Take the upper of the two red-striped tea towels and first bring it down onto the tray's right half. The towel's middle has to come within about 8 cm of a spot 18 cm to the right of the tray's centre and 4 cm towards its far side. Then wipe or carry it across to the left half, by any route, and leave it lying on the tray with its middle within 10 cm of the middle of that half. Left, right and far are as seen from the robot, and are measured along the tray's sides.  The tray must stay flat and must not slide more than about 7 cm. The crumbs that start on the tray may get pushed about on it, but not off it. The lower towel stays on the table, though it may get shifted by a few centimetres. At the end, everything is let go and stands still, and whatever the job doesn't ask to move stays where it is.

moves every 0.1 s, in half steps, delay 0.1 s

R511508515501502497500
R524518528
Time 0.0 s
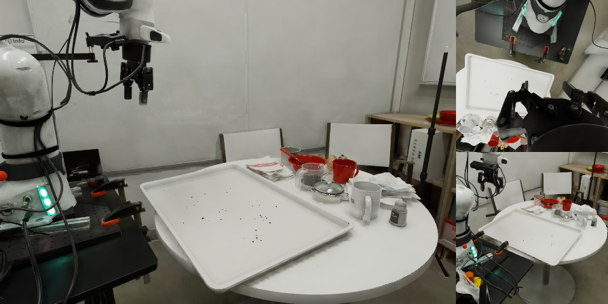C516 R431523453484599502430487571088e346429386

R550536558503506492500
R569554585504508489500
R585568610504512489492
R597578627504514489492
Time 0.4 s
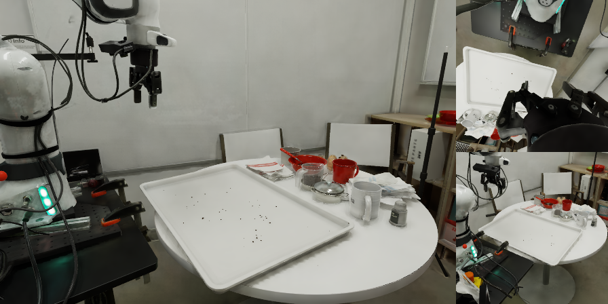C516 R440529461491599505431490572087e354424392

R609582637504514489490
R614586643504514489500
R618588646504516489493
R618588646504516489500
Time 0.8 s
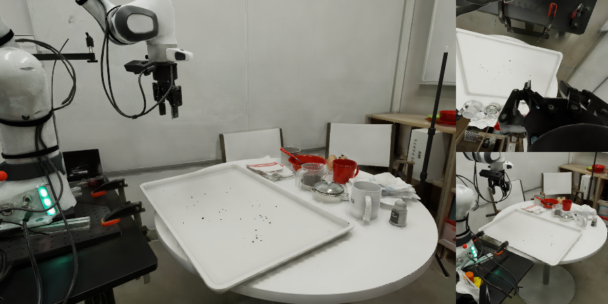C516 R452538477499600508435493575076e370418405

R618590648506516488493
R620590647506514488500
R622590646507514486493
R624590645506514484500
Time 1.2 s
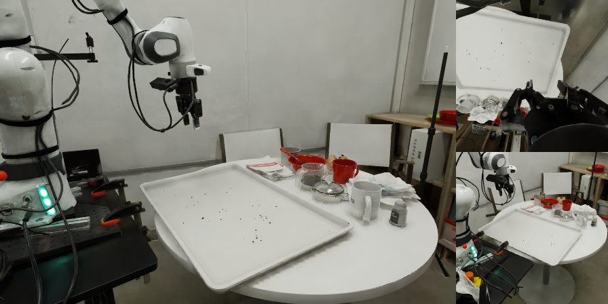C516 R468550496507599511440495580068e391419424

R624590645506514484493
R622592646506514484500
R626592644506514484494
R629592642505514482500
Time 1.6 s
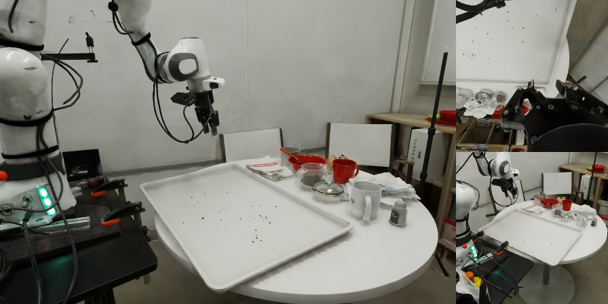C516 R483562515515598514445496584061e409428441

R631592642507514481492
R633590641506514480500
R634590643506514480493
R635590644506514480500
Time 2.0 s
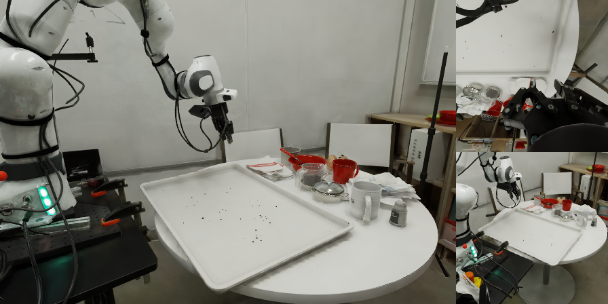C516 R499574534523596516451497587053e420444457

R627586637506512480494
R621582629506512480500
R601566605503510483500
R582552585500508487500
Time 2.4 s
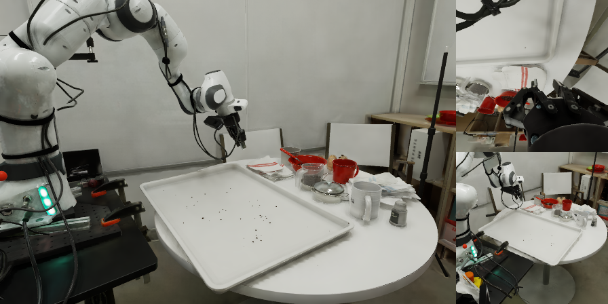C516 R514585551532593518456498590047e425463469

R557532555498506492500
R538514533497504495500
R526504517
R517498508
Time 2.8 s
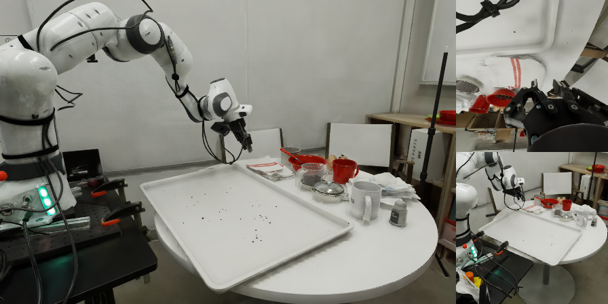C516 R521591559536591519458498591047e428476474

R511498504
R507500501
R504502500
R504504500
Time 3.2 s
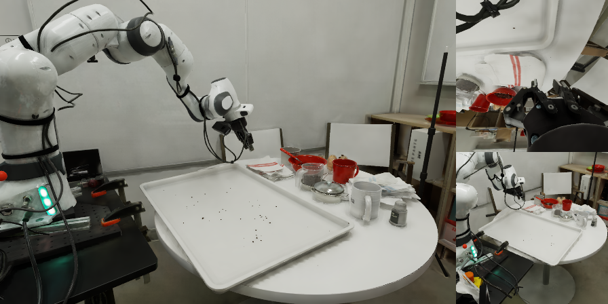C516 R522590560537591518459499591047e428477474

R502504499
hold
hold
hold
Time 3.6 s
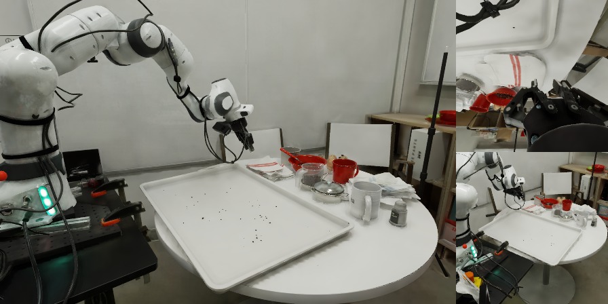C516 R523591560537591517459500591047e428479475

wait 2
R507518506500496500500
R517540512500492500500
R526560517500488500500
R533574522503484501500
R531570523503488501500
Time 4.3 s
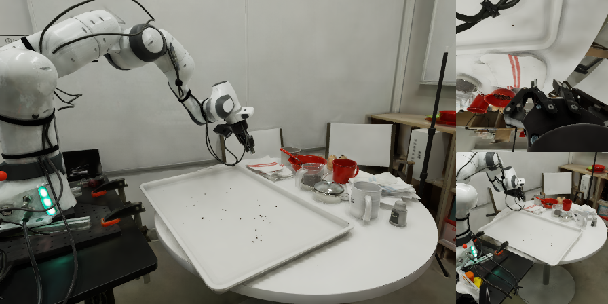C516 R524595560537591516457501590047e429483475

R530558521503490501500
R525544521503494501500
R522536523504494503500
R516522519505494502460
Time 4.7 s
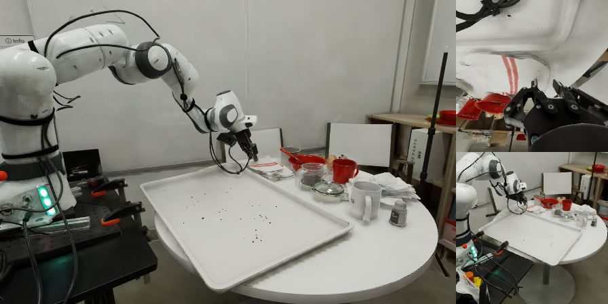C516 R527604562537591517455502589047e431494475

R511516515505496502460
R506514508504496503460
R500512509504496503466
R497514504502496504476
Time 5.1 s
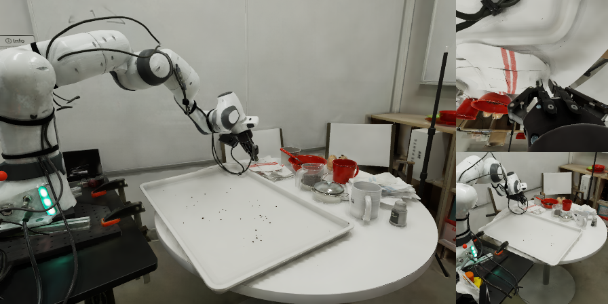C516 R529604564538591518454501589019e432498474

R500514496502496504486
R500512496502496504490
R502510495502498504490
R502508495501500502490
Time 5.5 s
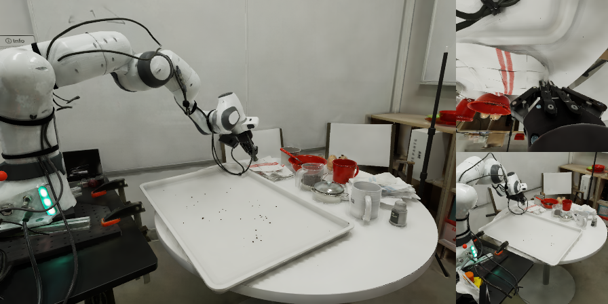C516 R529605565536591520453500588009e433500474

R500508496
R500506496
R500506496
R500506496
R500504496
R500504496
R500504496
R498504496
R498504496
R498504496
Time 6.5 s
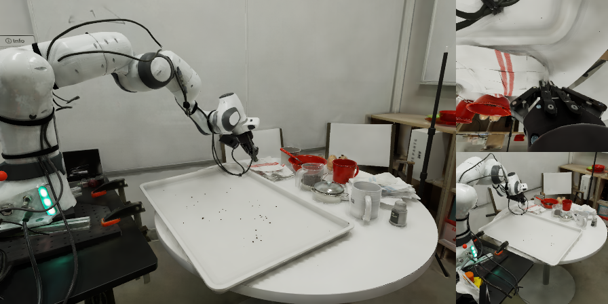C516 R529606564536591520453499588009e433500474

R498502496
R498502496
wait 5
R497480493
R496456486
R493416477
R489376468
R484340461
R474318459
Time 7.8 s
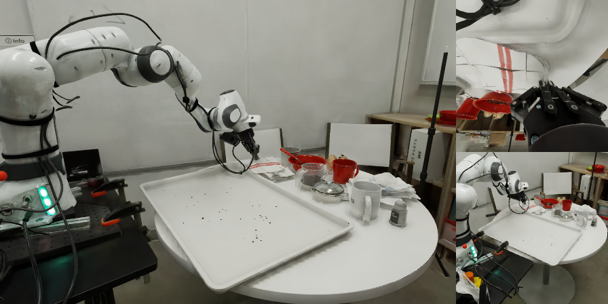C516 R531601561536591518454500589009e433493473

R459310446504498503491
R448312432505498506491
R437314415509496509491
R428316404510496511491
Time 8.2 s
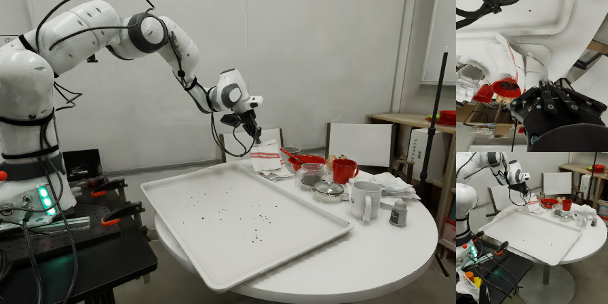C516 R532579554536591518455500589009e431472469

R423318402511496510491
R419322403511496510491
R419346419511494508491
R423372435508494507491
